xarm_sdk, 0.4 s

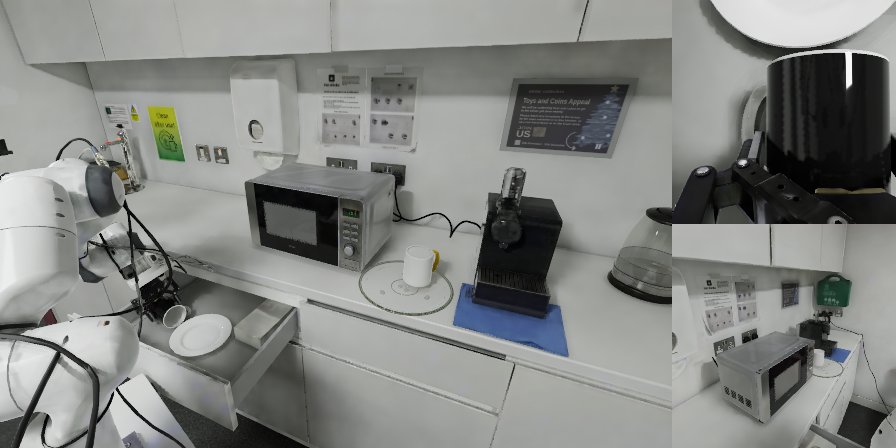R 319 503 -166, 20 -35 -91, -98 -10 -18, 87. Camera 38 -539 580, 67 61 -42, 67 -74 -1
arm.set_servo_cartesian([319.0, 502.7, -165.7, -169.1, -21.5, -88.3])
arm.set_gripper_position(847)

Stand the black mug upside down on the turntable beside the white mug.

arm.set_servo_cartesian([318.4, 501.9, -164.4, -169.1, -21.6, -88.3])
arm.set_gripper_position(850)
